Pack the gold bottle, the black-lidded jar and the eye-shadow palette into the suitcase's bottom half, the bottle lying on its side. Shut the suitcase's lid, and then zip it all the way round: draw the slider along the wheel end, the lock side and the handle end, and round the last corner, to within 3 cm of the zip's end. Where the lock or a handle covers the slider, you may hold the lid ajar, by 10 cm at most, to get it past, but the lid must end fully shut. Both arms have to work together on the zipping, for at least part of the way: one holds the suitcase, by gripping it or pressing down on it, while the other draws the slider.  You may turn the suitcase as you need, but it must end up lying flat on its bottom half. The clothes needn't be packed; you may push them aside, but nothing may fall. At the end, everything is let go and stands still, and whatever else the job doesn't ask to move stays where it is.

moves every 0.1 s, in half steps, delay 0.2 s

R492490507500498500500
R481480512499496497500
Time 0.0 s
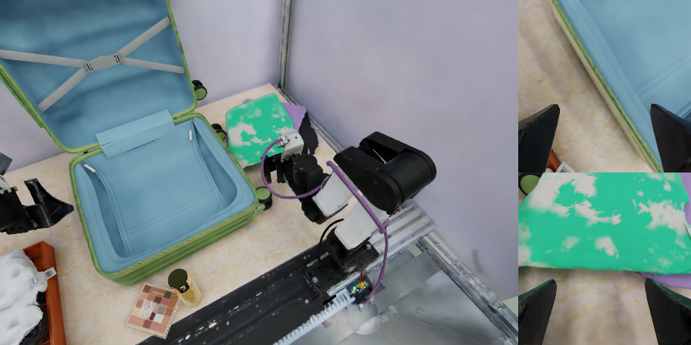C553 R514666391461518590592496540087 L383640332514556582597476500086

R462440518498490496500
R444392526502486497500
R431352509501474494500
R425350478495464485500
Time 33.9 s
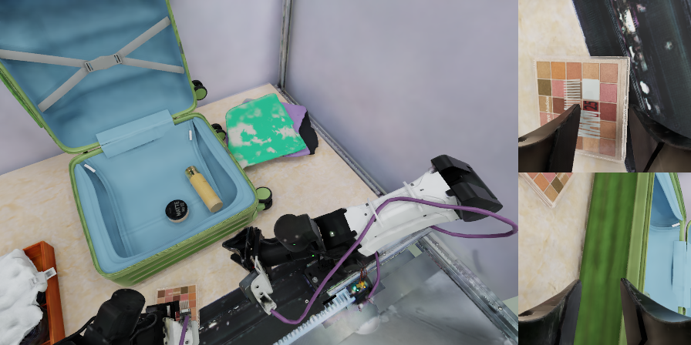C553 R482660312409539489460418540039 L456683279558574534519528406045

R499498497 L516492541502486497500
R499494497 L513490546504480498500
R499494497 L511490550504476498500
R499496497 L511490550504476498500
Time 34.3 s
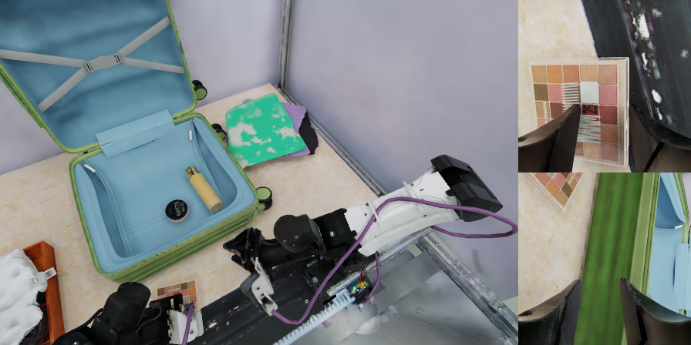C553 R483661312409540488459418539039 L457684283557575535523527406045

R498496499 L509492549503476499500
R497496501 L509494544503478499500
R500500500500500500500 L500500500500500500500
L500500500500500500500
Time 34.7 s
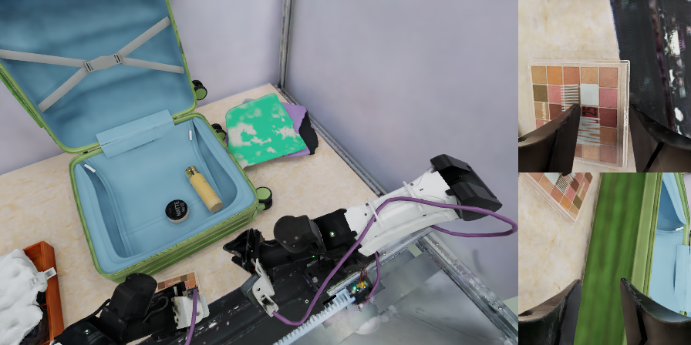C553 R483661311409541487458418539039 L458684288554575539532525409046

L497496489504504500500
L495500485503506502500
L494502487503504502500
L494506487
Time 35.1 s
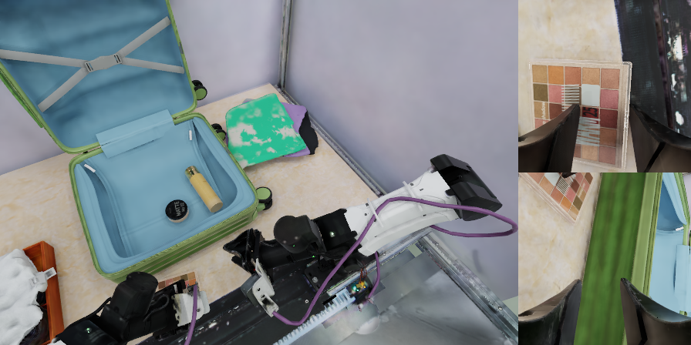C553 R483661311409541487458418539039 L458684288554574540535524409047

L495512485497504505500
L495510485497506505500
L494510487497504505500
L495510488497504505500
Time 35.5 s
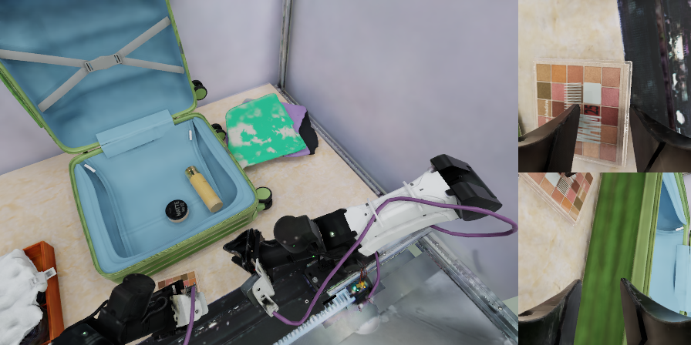C553 R483661311409541487458418539039 L458683288554573542535525410047

L497508489
L499504493
L500502496
hold
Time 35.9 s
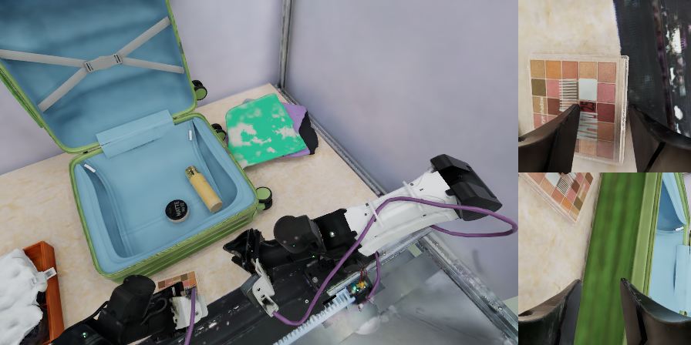C553 R483661311409541487458418539039 L457684287553575540534525409047

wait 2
L502498501501500498500
L505494507502498497500
L506490510503496495500
L506490510503496495500
L506490510503496495500
L506490510503496495500
L506492510503496495500
L506492510503496495500
L506492510503496495500
L506492510
L506492510
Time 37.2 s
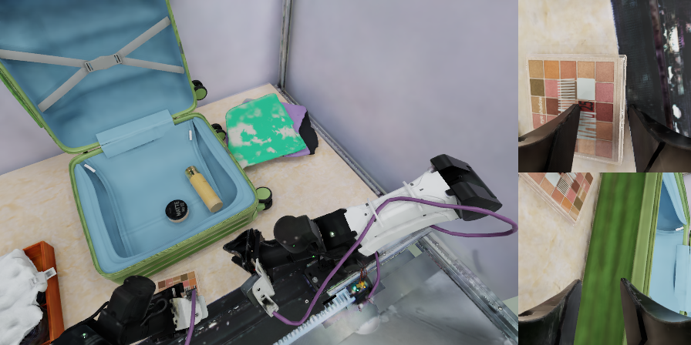C553 R483661311409541487458418539039 L457684287553575540534525409046

L503494506
L502496505
L501498503
hold
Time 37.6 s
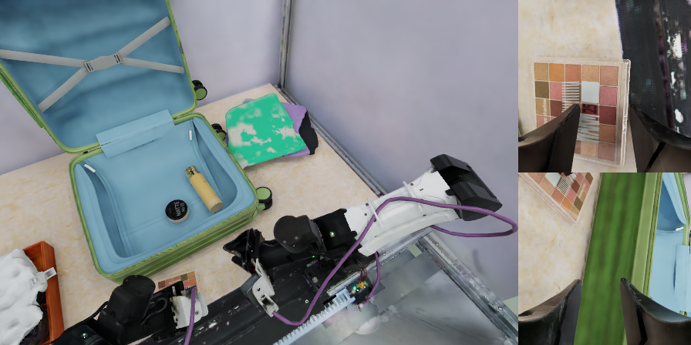C553 R483661311409541487458418539039 L458683288554573542535525410046

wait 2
L500500509499494502500
L502500517500486504500
L503500527502480505500
L507498536503476506500
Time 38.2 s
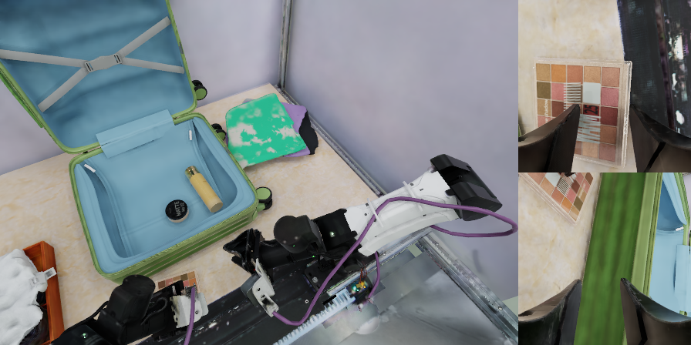C553 R483661311409541487458418539039 L457683288553573542536525410046

L505500544504476505500
L500504548504476505500
L496504548504480505500
L491504543503482506500
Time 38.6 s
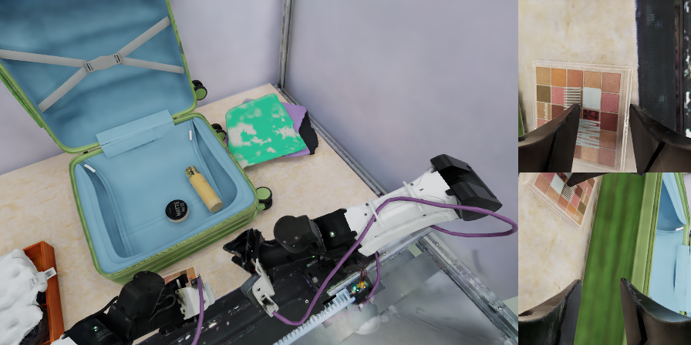C553 R483661311409541487458418539039 L459683292549573547544526414046

L485502535505484507500
L481498529507486508500
L479500520505488507500
L482500515503490506500
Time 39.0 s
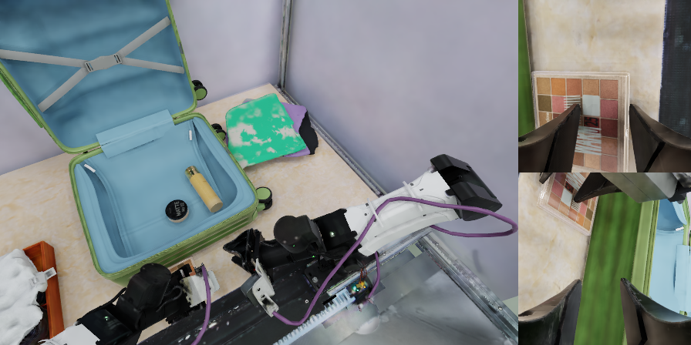C553 R483661311409541487458418539039 L460683298546572552549528417046

L487496515502492505500
L487492515501494503500
L490484517499494502500
L491476520500494500500
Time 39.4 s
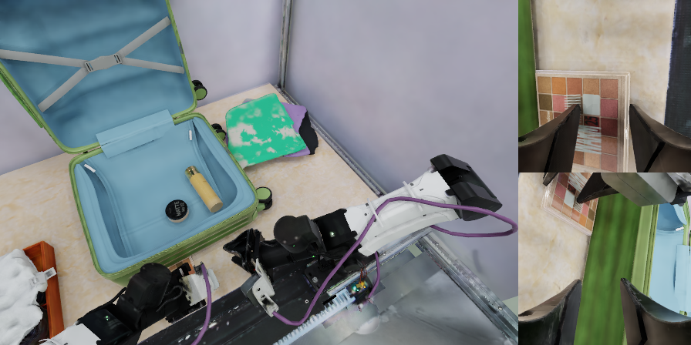C553 R483661311409541487458418539039 L459683299544572553550530419046

L490462522493496496500
L486450524490496494500
L484438528483496490500
L481432533483498490500
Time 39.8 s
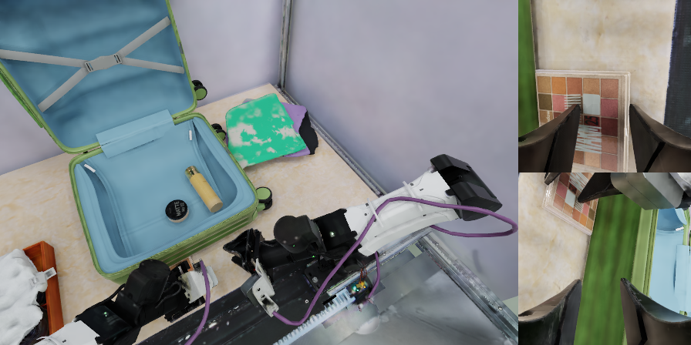C553 R483661311409541487458418539039 L459682299545574550551525418046

L478434536483498490500
L477442537486500492500
L479460532494502499500
L485478526
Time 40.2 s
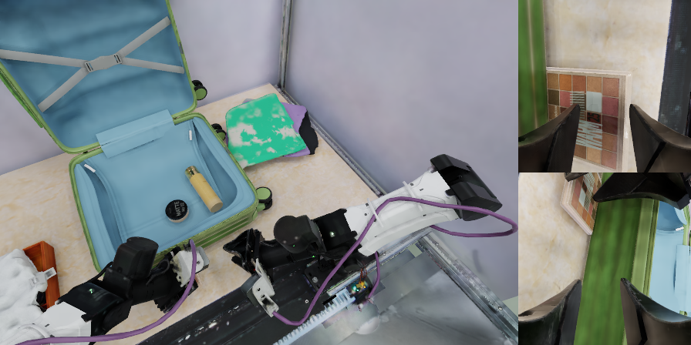C553 R483661311409541487458418539039 L458674300551576541554508416047

L488486521506502506500
L486490520508502507500
L485490522508500507500
L485490522508500507500
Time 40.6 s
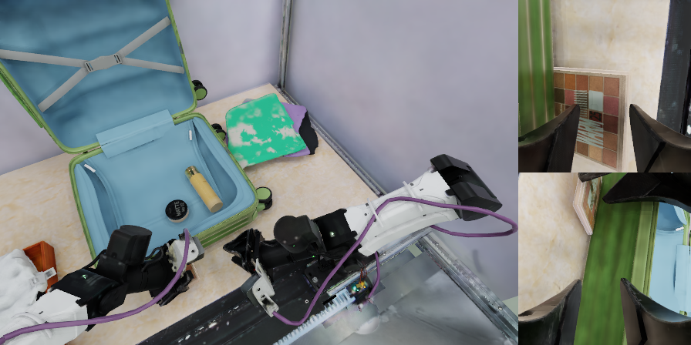C553 R483661311409541487458418539039 L457672302553577537554503416047

L487492518508500507500
L487494518508498507500
L488496516508498507500
L490496517506498506500
